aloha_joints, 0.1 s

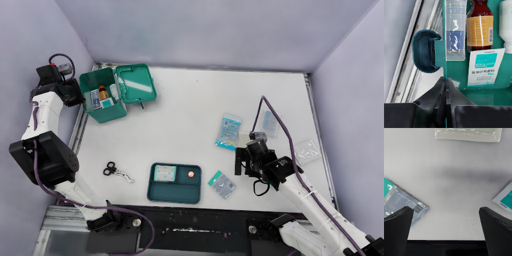R joints 27 72 47 -45 9 26, 217 -206 91, 37 2 -93, 0 -100 -2, 81. L joints 25 120 101 -35 4 1, 474 513 123, 56 18 -81, 37 -93 5, 2. Camera 49 10 866, 39 2 -92, 5 -100 0
[0.432, 2.096, 1.769, -0.618, 0.073, 0.014, 0.02, 0.466, 1.261, 0.816, -0.784, 0.155, 0.451, 0.88]

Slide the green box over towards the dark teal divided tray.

[0.434, 2.093, 1.752, -0.622, 0.074, 0.022, 0.00, 0.214, 1.202, 0.727, -0.766, 0.231, 0.557, 0.89]
